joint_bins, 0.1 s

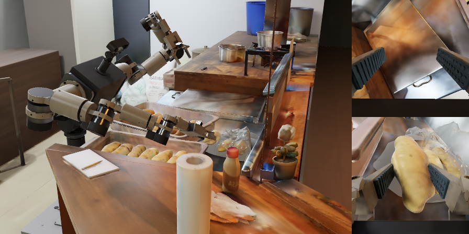R joints 23 89 142 13 9 52 -104, 662 -86 62, 33 77 -54, 94 -27 20, 52. L joints -77 56 -38 -95 -104 133 -32, 357 462 295, 54 3 -84, -50 -79 -35, 76. Camera 1081 -1675 763, -32 88 -34, 94 34 0

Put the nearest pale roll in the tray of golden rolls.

135 125 126 139 128 121 132 169 128 128 128 128 128 128 128 255
